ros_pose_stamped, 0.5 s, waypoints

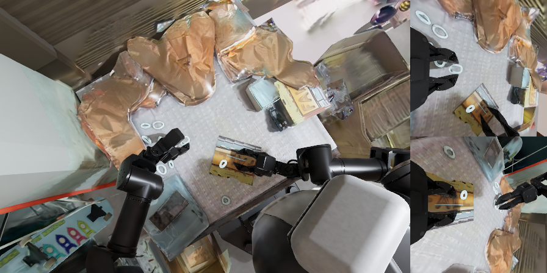R 244 0 35, 53 49 -69, 67 -74 -1, 36. L 423 150 53, 6 -54 -84, -99 -12 1, 32. Camera 303 114 1021, 9 -5 -99, -52 -85 -1
right_pose: {position: {x: 0.2441, y: -0.0004, z: 0.0354}, orientation: {x: -0.859, y: -0.330, z: -0.365, w: 0.144}}
right_gripper: {position: 0.0363}
left_pose: {position: {x: 0.4230, y: 0.1503, z: 0.0533}, orientation: {x: 0.718, y: -0.637, z: 0.209, w: 0.189}}
left_gripper: {position: 0.0322}

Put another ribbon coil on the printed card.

right_pose: {position: {x: 0.2435, y: -0.0022, z: 0.0344}, orientation: {x: -0.859, y: -0.330, z: -0.364, w: 0.142}}
right_gripper: {position: 0.0364}
left_pose: {position: {x: 0.4258, y: 0.1504, z: 0.0568}, orientation: {x: 0.717, y: -0.636, z: 0.212, w: 0.189}}
left_gripper: {position: 0.0232}
